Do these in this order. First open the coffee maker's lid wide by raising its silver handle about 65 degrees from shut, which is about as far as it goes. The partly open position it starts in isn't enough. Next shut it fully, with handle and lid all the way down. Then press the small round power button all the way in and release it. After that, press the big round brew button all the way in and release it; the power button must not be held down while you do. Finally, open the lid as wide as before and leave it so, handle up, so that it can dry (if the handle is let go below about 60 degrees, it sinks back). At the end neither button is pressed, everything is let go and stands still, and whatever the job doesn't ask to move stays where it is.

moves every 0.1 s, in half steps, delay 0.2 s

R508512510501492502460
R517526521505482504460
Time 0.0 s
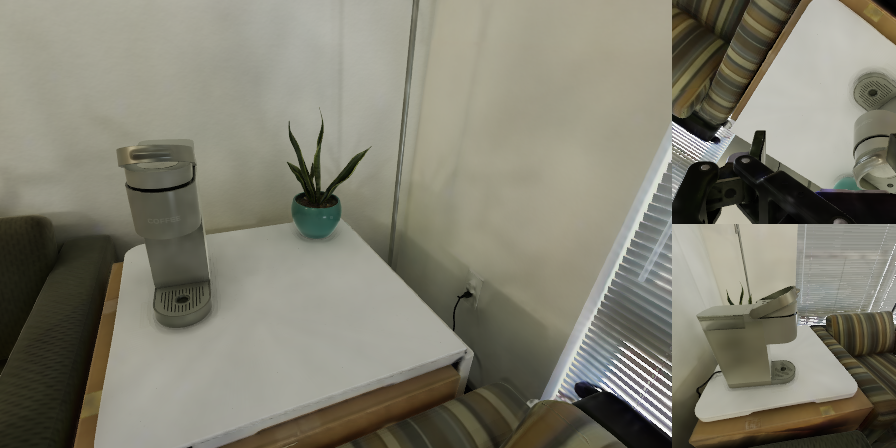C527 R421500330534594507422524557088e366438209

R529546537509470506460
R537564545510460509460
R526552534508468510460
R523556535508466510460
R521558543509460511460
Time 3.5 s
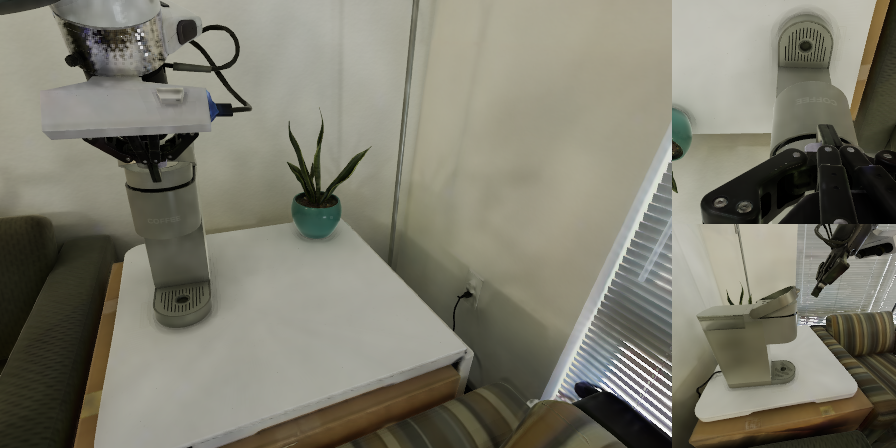C527 R440546366485589543406501465000e394437249

R499494504
R499498504
hold
hold
hold
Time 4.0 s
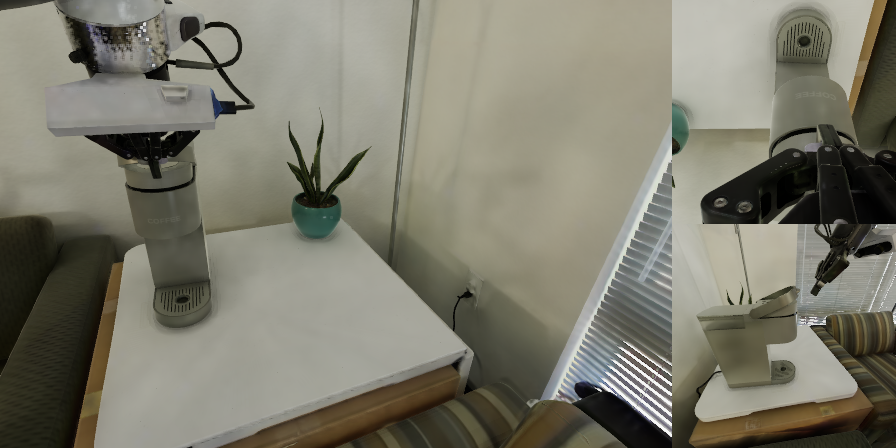C527 R439545367483588544407500464000e394437249

hold
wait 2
R487510511500504500500
R471520523
R469522537
R475518547499506498500
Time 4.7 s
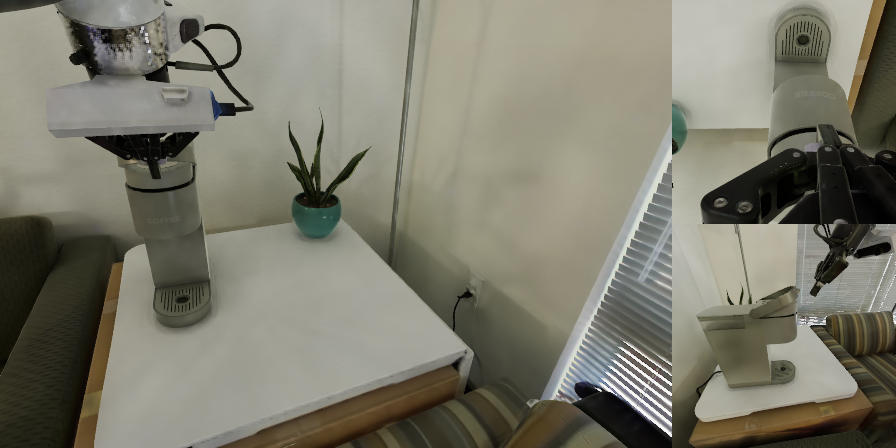C527 R438546368482588544407499464000e394437250

R483512547499506496500
R489508547501508498500
R493504540501508498500
R496500536501508498500
R497490532501508498500
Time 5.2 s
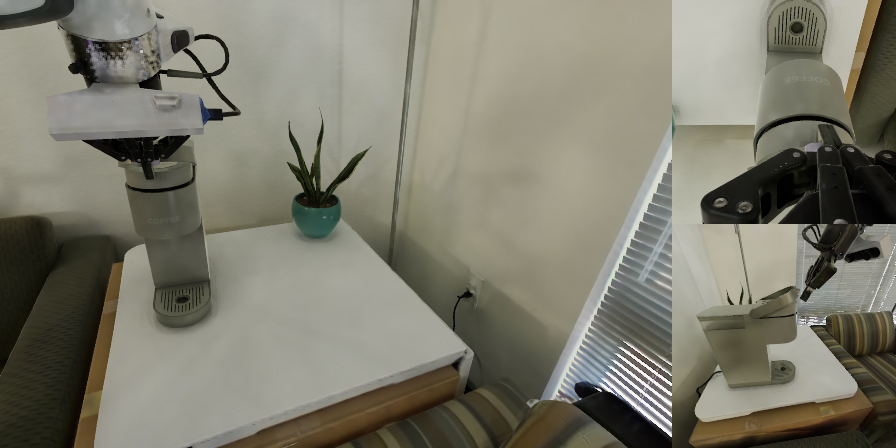C527 R433548375482588543407499463000e394439254

R496484528501508498500
R496474528501506498500
R492466529499506498500
R490460530497506497500
R488458530495504496500
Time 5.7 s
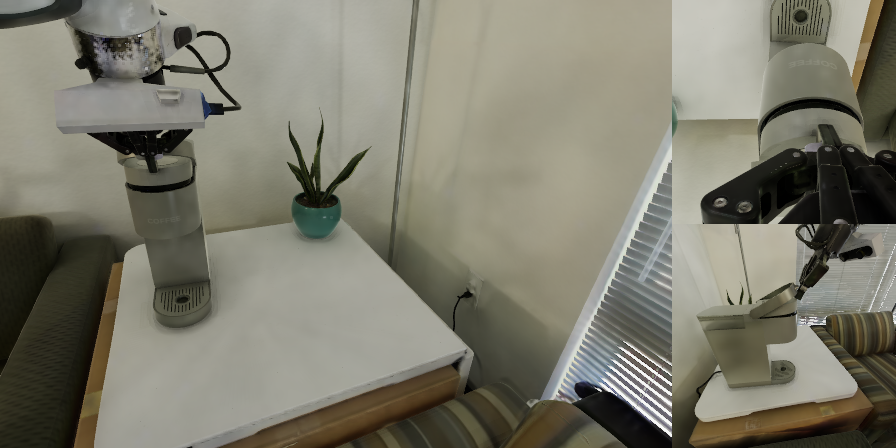C527 R433546379483588545407500464000e393439256

R486452529491504495500
R485448533489504495500
R484444535489504495500
R484446535489506495500
R484452535487506494500
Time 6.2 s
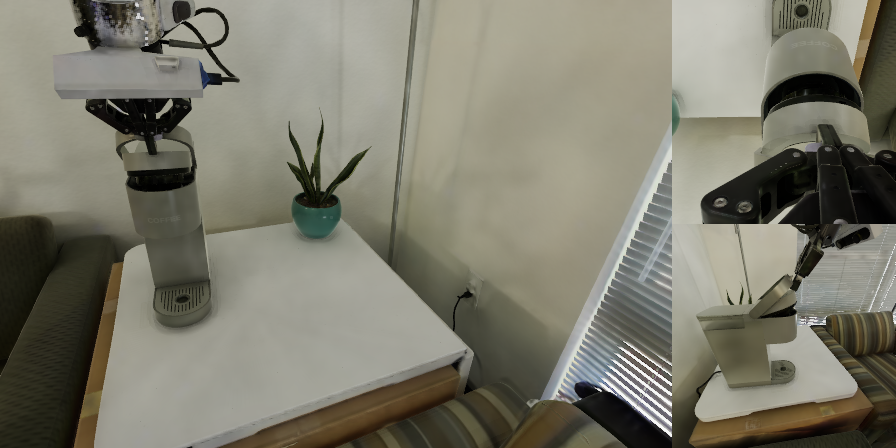C527 R432539382484590540407499464000e393439257

R485456533488506492500
R487464532488504492500
R491472526489504495500
R493480519491504495500
R494482515493506496500
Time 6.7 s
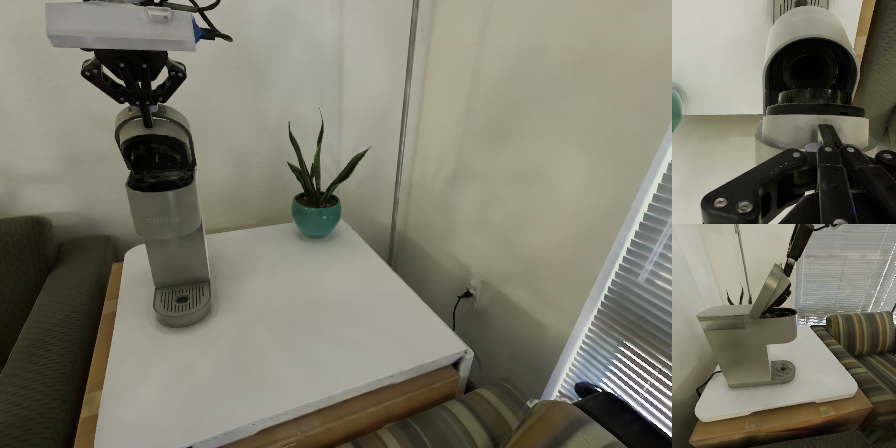C527 R430532387486593535407500464000e393440258

R497486512495506496500
R499488510495506496500
R502492507497506497500
R503494505497506497500
R503496503497506497500
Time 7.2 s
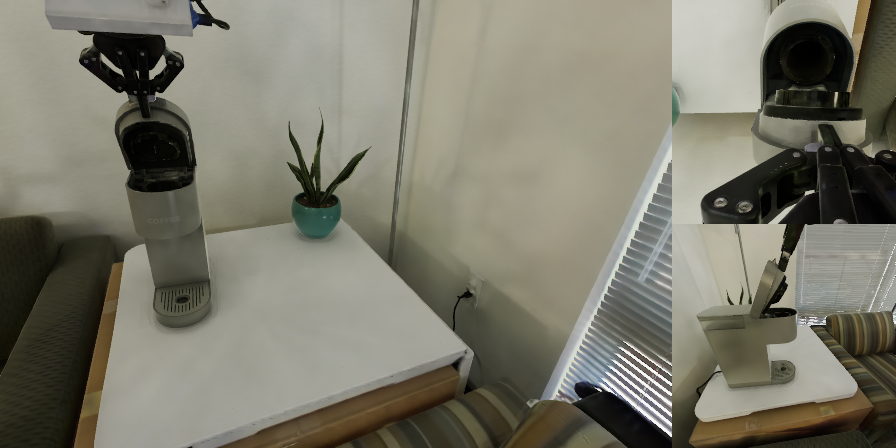C527 R428529389486593533407499464000e393440259

R503498503497506497500
R504498501497506497500
R504498501497506497500
R502498501497504497500
hold
hold
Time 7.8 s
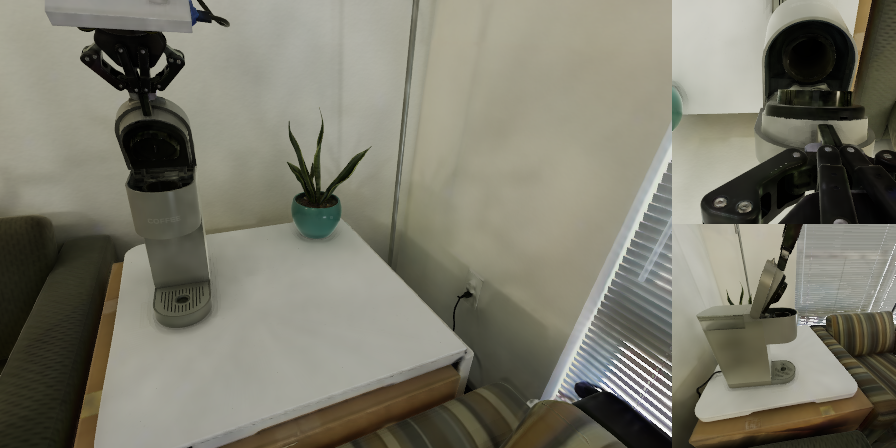C527 R429529389487594533406499465000e393441260

hold
hold
hold
hold
hold
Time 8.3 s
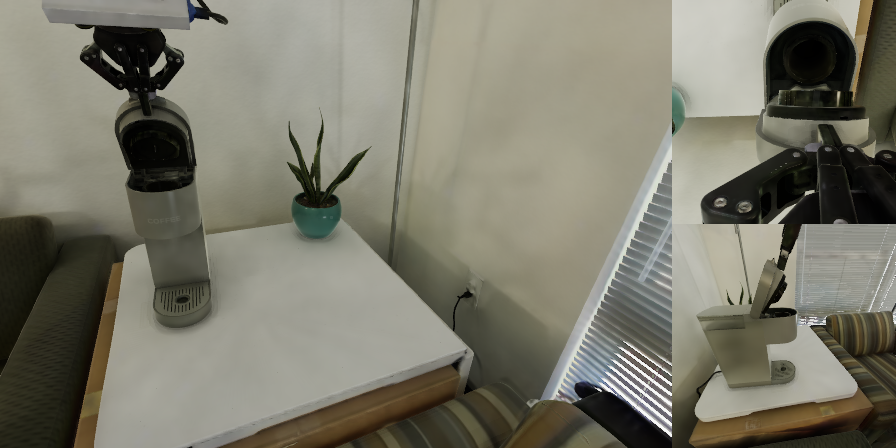C527 R429529389488594532406500466000e393441260

hold
R503474497495500496500
R504448495489500495500
R498432514481500493500
R491428533475502491500
R483452562475502491500
R478482587476500489500
R483506585482500491500
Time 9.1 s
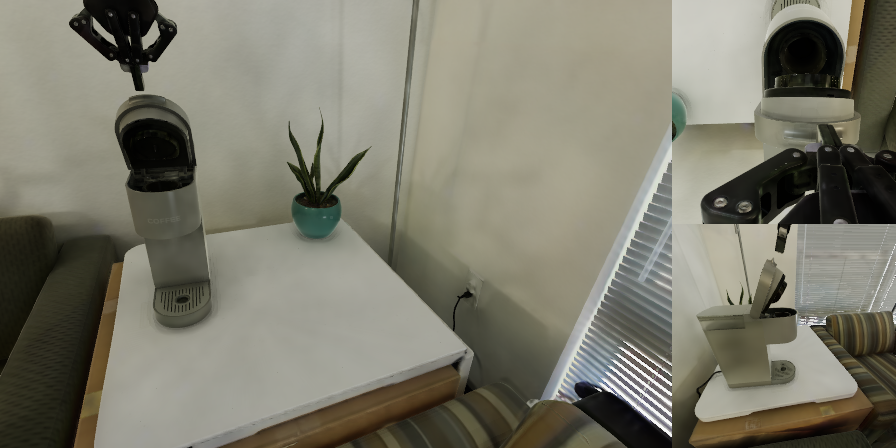C527 R427519390491597523406499466000e393442262

R486534583484500491500
R487550577485500494500
R495550548489500495500
R502546521495500496500
R512530487
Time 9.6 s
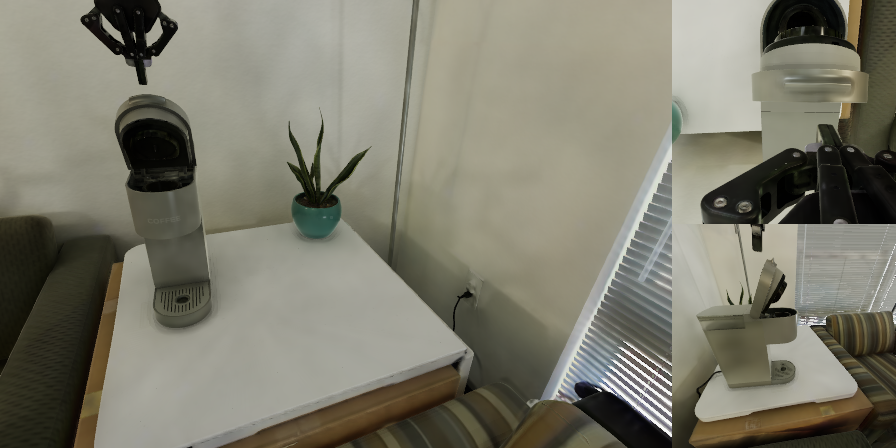C527 R423522403495599511406499466000e393451278

R517512461
R524504442
R526502426
R526500414
R524496405504496499500
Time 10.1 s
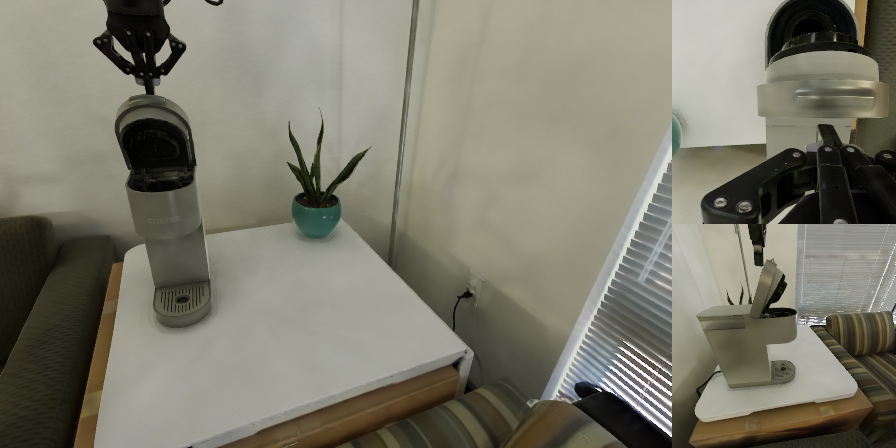C527 R426527400496600508405499468000e394452279

R515496423504494499500
R511502428504492499500
R508510434504492499500
R511516439504492499500
R507514450504494499500
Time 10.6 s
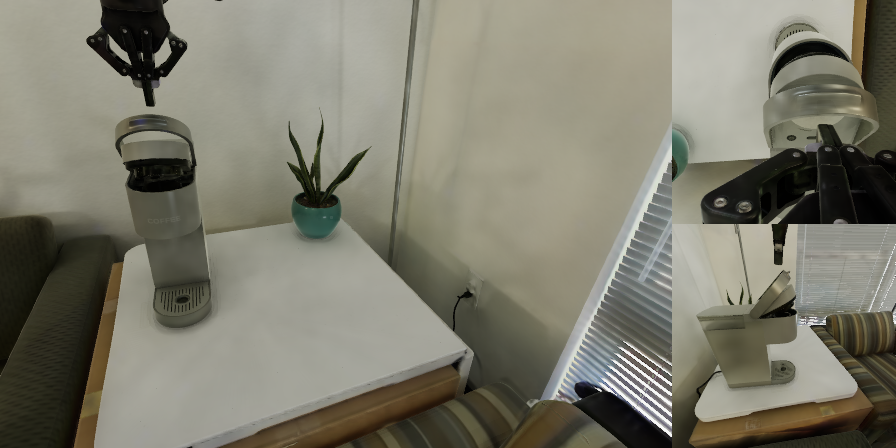C527 R430526389497600508405499469000e394446271

R508514457506494500500
R506514462506494500500
R506516464506492500500
R505514466504492499500
R506514469504494499500
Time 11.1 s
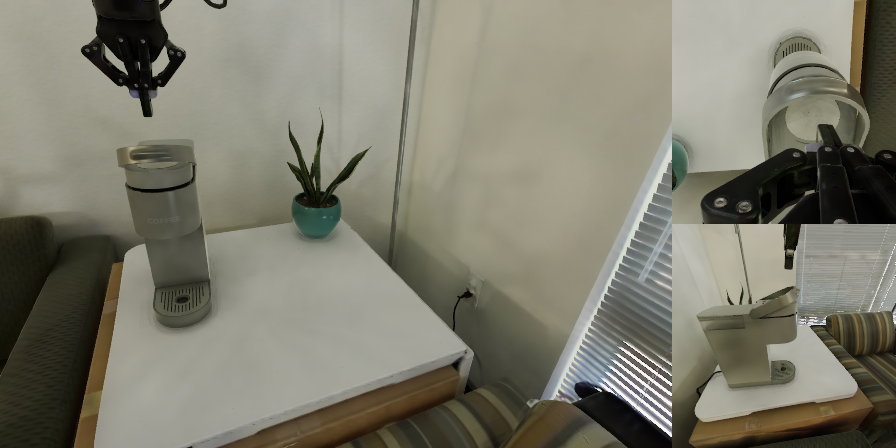C527 R432529383497600508405499469000e394444266

R506512471506494500500
R506512471506494500500
R505508474506494500500
R504504478504494499500
R503500482504494499500
